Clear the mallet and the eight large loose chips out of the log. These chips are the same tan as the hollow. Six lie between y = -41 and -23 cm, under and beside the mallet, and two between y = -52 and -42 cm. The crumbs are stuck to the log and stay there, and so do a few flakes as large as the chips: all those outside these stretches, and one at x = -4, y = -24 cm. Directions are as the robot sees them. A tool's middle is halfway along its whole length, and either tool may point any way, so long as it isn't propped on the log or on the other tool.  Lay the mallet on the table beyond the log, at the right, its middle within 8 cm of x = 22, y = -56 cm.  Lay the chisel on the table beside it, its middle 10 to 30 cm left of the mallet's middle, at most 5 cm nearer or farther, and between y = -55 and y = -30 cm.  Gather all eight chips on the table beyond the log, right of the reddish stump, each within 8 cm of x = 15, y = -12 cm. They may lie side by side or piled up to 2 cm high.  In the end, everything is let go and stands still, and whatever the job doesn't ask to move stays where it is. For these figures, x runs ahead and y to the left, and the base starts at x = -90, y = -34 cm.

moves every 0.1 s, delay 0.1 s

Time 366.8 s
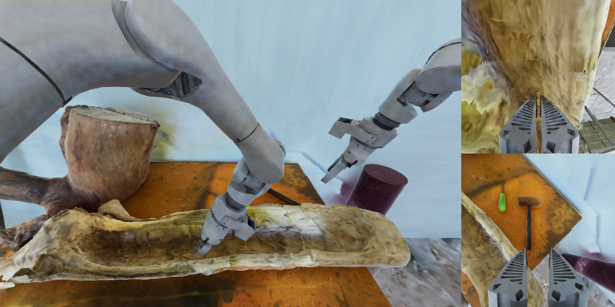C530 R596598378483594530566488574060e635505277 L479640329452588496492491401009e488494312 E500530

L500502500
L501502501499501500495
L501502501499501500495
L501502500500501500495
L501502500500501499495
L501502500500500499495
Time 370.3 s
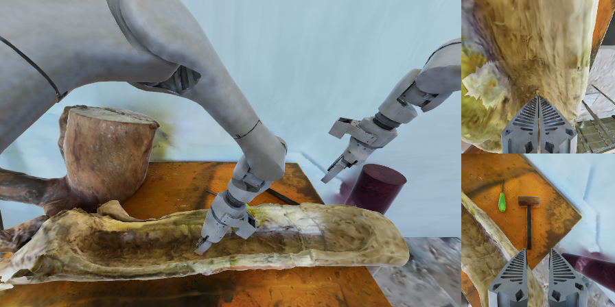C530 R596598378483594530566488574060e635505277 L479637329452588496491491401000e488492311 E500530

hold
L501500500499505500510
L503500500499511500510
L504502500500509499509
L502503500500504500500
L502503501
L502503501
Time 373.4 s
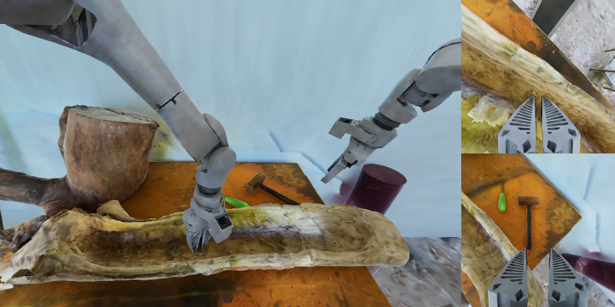C530 R596598378483594530566488574060e635505277 L480635329481598494422481440015e460477311 E500530

L502498499493515491500e472504504
L502498499492515491507e472508506
L502500499492515492507
L502501498492515492508
L502501498492515492505
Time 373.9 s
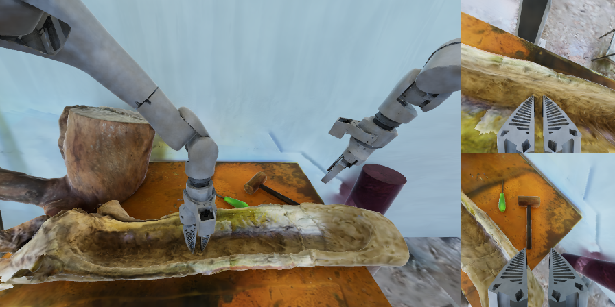C530 R596598378483594530566488574060e635505277 L480634329492599486407487467021e449480313 E500530

L501501498492515492507
L500502498492515492505
L501503498492515492507
L503503498492515491505
L502503497492514492506e491525511
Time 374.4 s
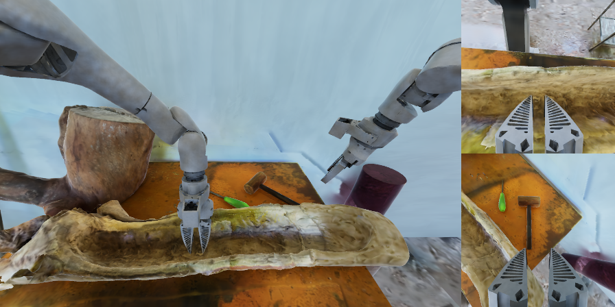C530 R596598378483594530566488574060e635505277 L480635329499597474400498495031e444488317 E500530

L501503497492513493500
L500504497494509495500
L501503497497505496500
L502501499499502498500
hold
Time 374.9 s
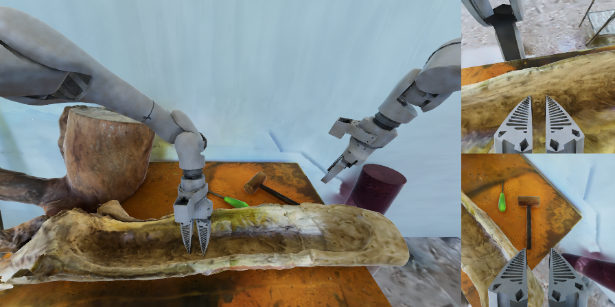C530 R596598378483594530566488574060e635505277 L480636328503594465401507512035e442496321 E500530

L502500500
L502500500
L502500500
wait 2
L502501499499500499495
L504503499499500499495
L503503499
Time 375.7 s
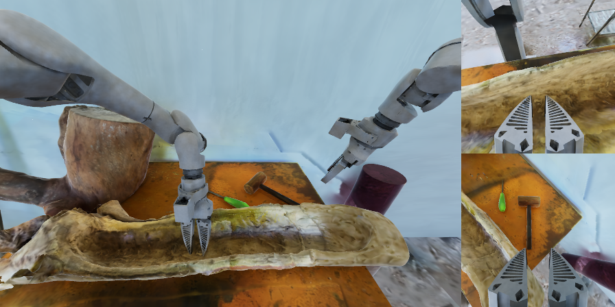C530 R596598378483594530566488574060e635505277 L481636328503594465401508512031e442497321 E500530

L501503500
L501504501
L500504501
L500503501
L500503502
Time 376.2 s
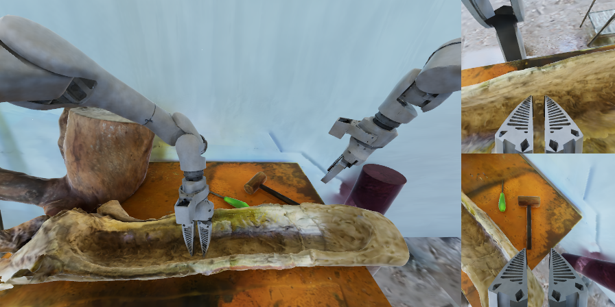C530 R596598378483594530566488574060e635505277 L481637327504593464401509512030e442498322 E500530

L500503502
L499502503
L500502503
L500501502
L500501502
L500501503
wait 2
L499502501
L498503502
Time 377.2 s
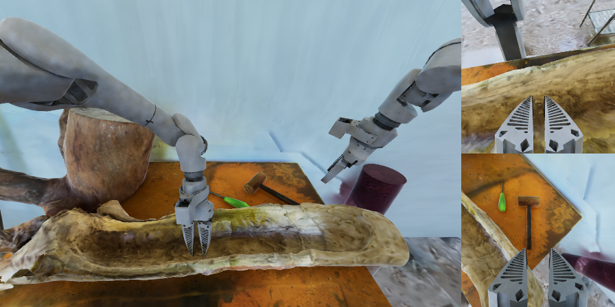C530 R596598378483594530566488574060e635505277 L481638328504593464401508512030e442499322 E500530

L499503501
L499502500
L500502499
hold
L500502500
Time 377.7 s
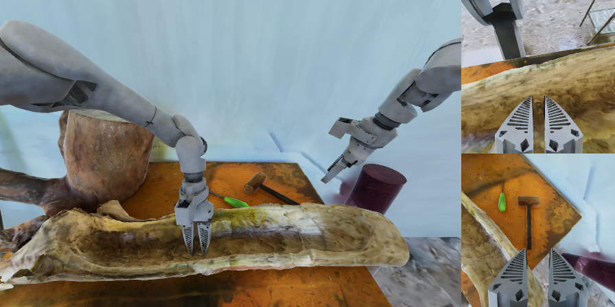C530 R596598378483594530566488574060e635505277 L481639328503593465401508512030e442499322 E500530

hold
hold
hold
L500501500
hold
hold
hold
hold
hold
hold
L500501500
hold
L500502500
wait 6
L500502500
L500502500
L499502500
L499502500
L499502500
L500502500
L500502500
L499502500
L499502500
L500502500
L500502500
L499502500
L499502500
L499502500
L500502500
L499502501501500501495
L499501501501500501495
L498501501500500501495
L498501501500499501495
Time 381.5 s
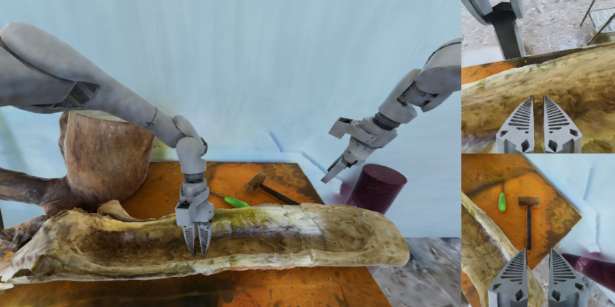C530 R596598378483594530566488574060e635505277 L481640328503594465401508513023e442500322 E500530

L498501500500499500495
L498501499500500500495
L498501499500500501495
L497500500500500501495
L497500499500500501495
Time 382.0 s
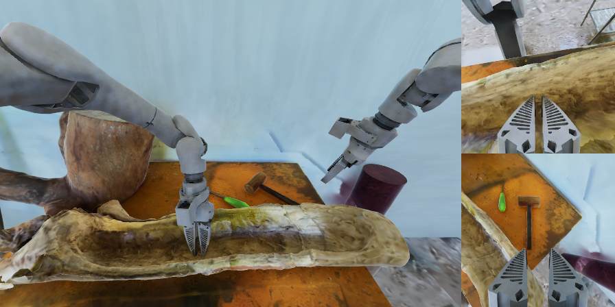C530 R596598378483594530566488574060e635505277 L481640328504594465401509512017e442500322 E500530

L497501499500500501495
L498501499500500501495
L498500499500500500509
L498500499
L497501500
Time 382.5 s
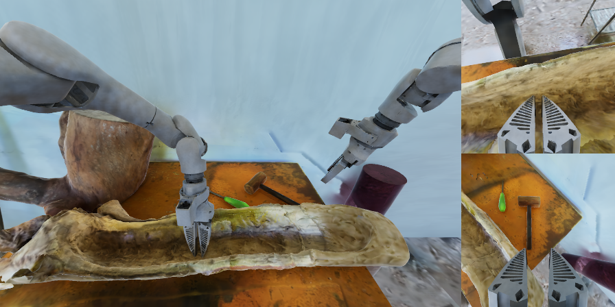C530 R596598378483594530566488574060e635505277 L481640328504594465401509512017e442500322 E500530

L498501500
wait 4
L498500500
hold
L498498500
L498497500
L499495499
L500493499
L501491498
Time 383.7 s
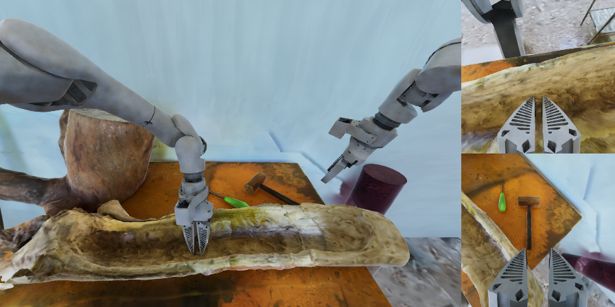C530 R596598378483594530566488574060e635505277 L480639329503594466401508512017e442499322 E500530

L502491497
L502494497
L502496497
L502497497
L502498497
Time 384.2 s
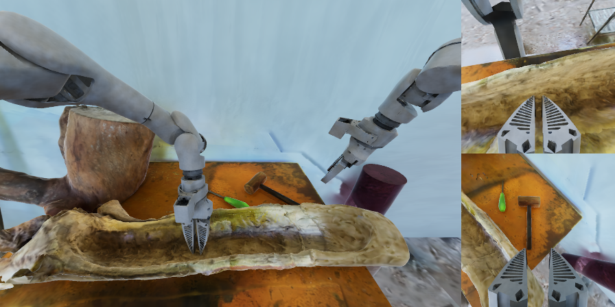C530 R596598378483594530566488574060e635505277 L480637329503594466401508512017e442497321 E500530

L502498497
L502498497
L502498498
hold
hold
hold
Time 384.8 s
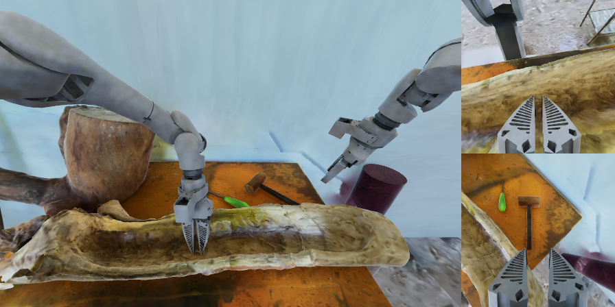C530 R596598378483594530566488574060e635505277 L481637328504594465401508512017e441496321 E500530

hold
L499494501
L498487501501499501500
L497471503503496501500
L496458506505494501500
L494447509506493502500
L494442510507492502500
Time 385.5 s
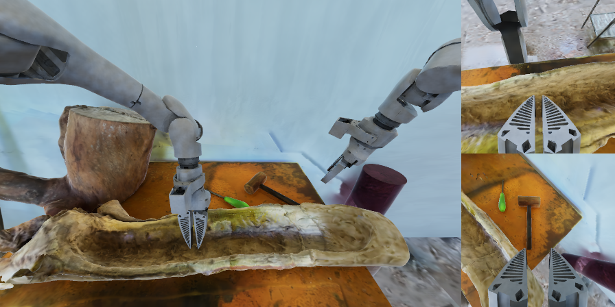C530 R596598378483594530566488574060e635505277 L479621327504595469400506506017e437485314 E500530

L491444517508491502500e481462466
L487447522509491502500e480469467
L483467529509490502500
L481485534509489502500
L480493535508489502500
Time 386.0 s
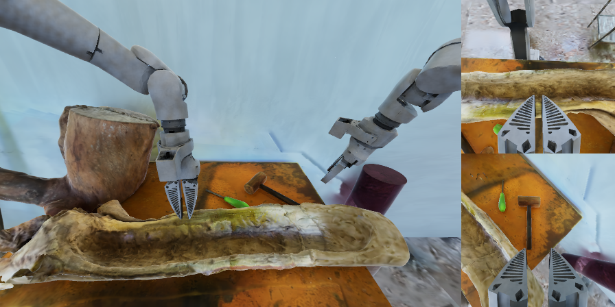C530 R596598378483594530566488574060e635505277 L473602335504598480400503492017e431471302 E500530

L479496536508490502500
L477499537508491502500
L477500537508491502500
L486500526506493502500
L486500526506493502500
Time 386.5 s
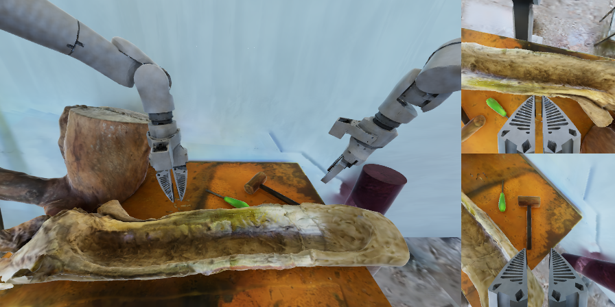C530 R596598378483594530566488574060e635505277 L463600351503600493403501476017e427471299 E500530

L481502531506492502500
L477502537507491502500
L485502525505494502500
L487509523505495502500
L485517528505494502500e494514510
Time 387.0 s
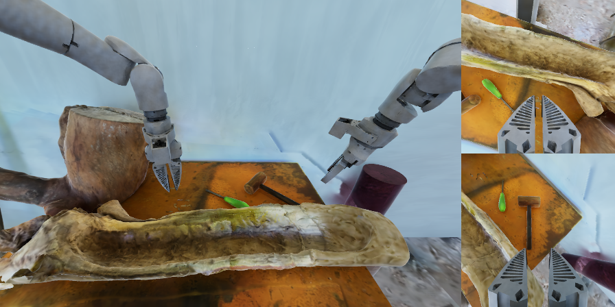C530 R596598378483594530566488574060e635505277 L456601362501600501406501467017e427472300 E500530

L481521531505493502500e494518513
L487515520503495501500
L490518518502497500500
L488525523502497501500
L487531524503496501500
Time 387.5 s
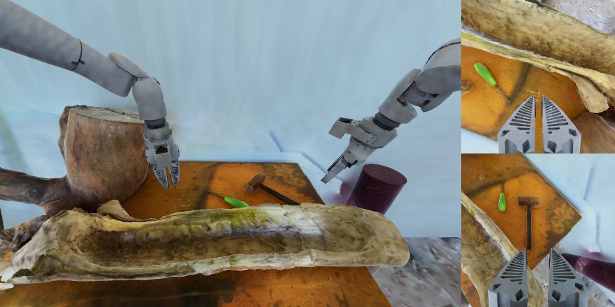C530 R596598378483594530566488574060e635505277 L450609373499600506409502459017e425478304 E500530

L492521516502498501500
L491521516502498501500
L489525522503497502500
L487530525503496502500
L491521517502498501500
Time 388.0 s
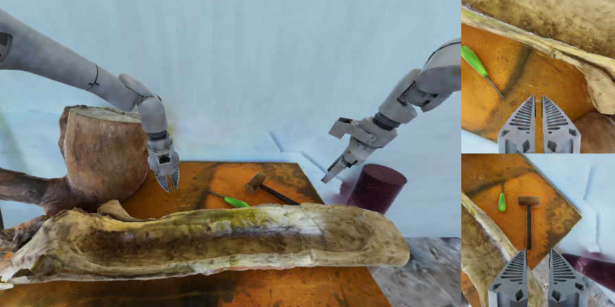C530 R596598378483594530566488574060e635505277 L446621382498599510411502455017e427486311 E500530

L492523515502498501500
L492527517502498501500
L490529517502498501500e502524513
L493520512e499518508
L495519506
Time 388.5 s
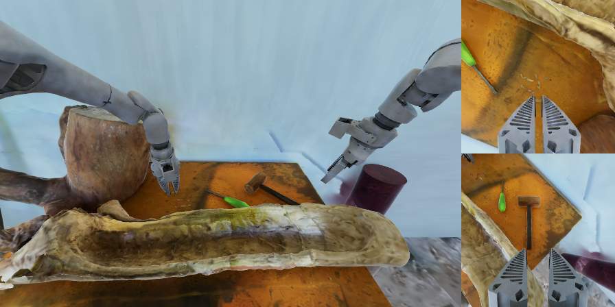C530 R596598378483594530566488574060e635505277 L443632389497599512412503452017e429494316 E500530

L496519504
L497518503
L498514503
L497511504
L497509504
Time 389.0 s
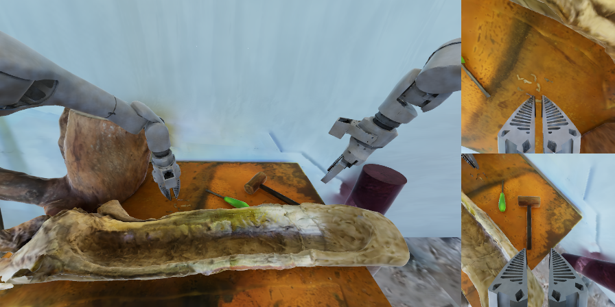C530 R596598378483594530566488574060e635505277 L442639389497599512412503452017e430500319 E500530

L498507504
L498506504
L498506504
L498506504
L498506504
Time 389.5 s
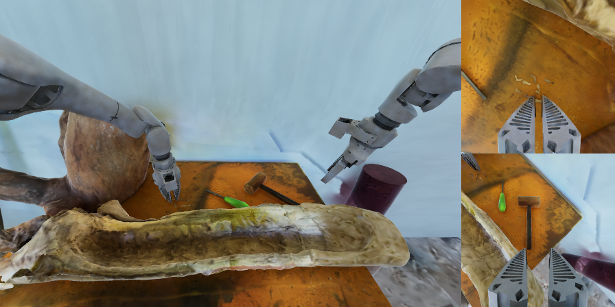C530 R596598378483594530566488574060e635505277 L442642389497599512412503452017e430501319 E500530

L498505504
L498502504501499501519
L498501505501499501519
L498501504501500501511
L499501503
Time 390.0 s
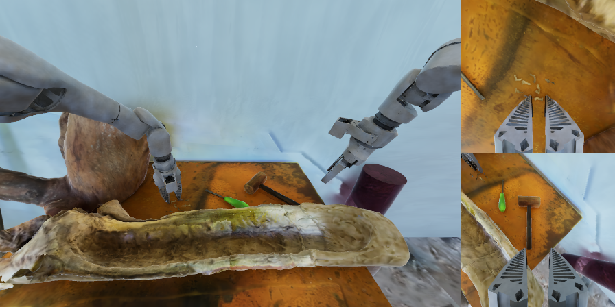C530 R596598378483594530566488574060e635505277 L442644390496599512413503452034e431502320 E500530

L499501503
L499501502
hold
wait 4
L500494500499498499505
L500488500499496499505
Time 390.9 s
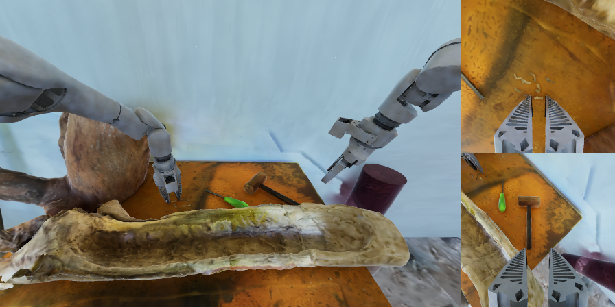C530 R596598378483594530566488574060e635505277 L442644391495599513413502451035e431502320 E500530

L502473497497492498516
L504460496496489497514
L509451493496486497524
L512447489495485497518
L515451488496486497522
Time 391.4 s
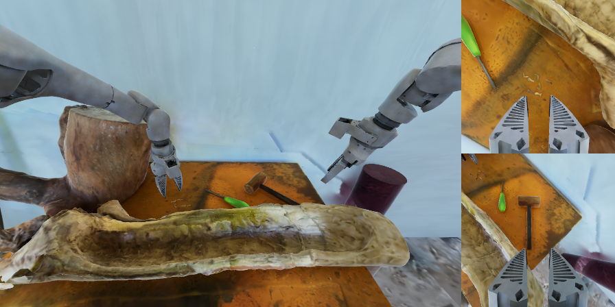C530 R596598378483594530566488574060e635505277 L444628387497600506423501437062e429495317 E500530

L515456487496487497514
L511469490497491498512
L507479495499494499506
L504490496499497499500
L502496498
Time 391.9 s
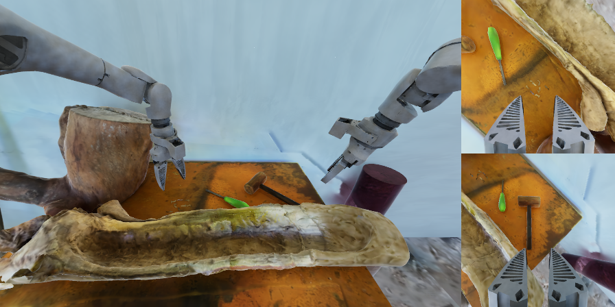C530 R596598378483594530566488574060e635505277 L449612383499600501434500425083e429487312 E500530

L501499499
L502499499
L502499498
L502499497
L501499499
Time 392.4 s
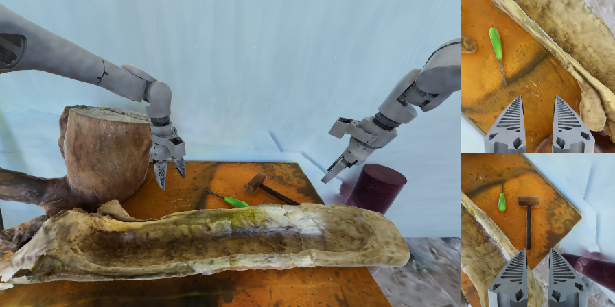C530 R596598378483594530566488574060e635505277 L449612383500600500435500424083e429486312 E500530

L501500499
hold
hold
hold
hold
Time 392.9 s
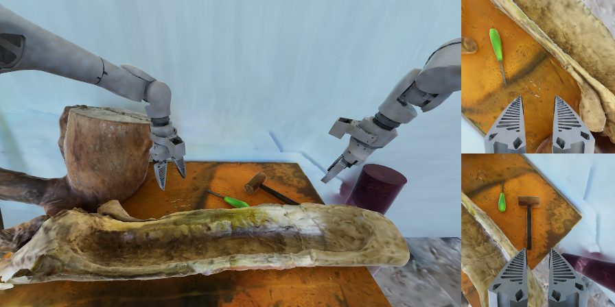C530 R596598378483594530566488574060e635505277 L449612382500600500435500424083e429486312 E500530

hold
hold
hold
hold
hold
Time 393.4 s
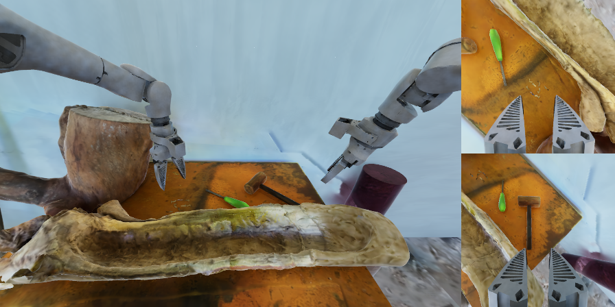C530 R596598378483594530566488574060e635505277 L450612382500600500435500424083e429486312 E500530

hold
hold
hold
hold
hold
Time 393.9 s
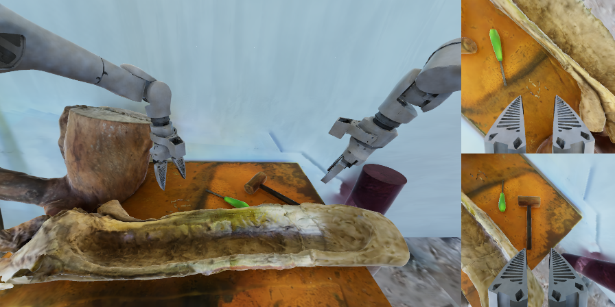C530 R596598378483594530566488574060e635505277 L450612382500600500435500424083e429486312 E500530

done
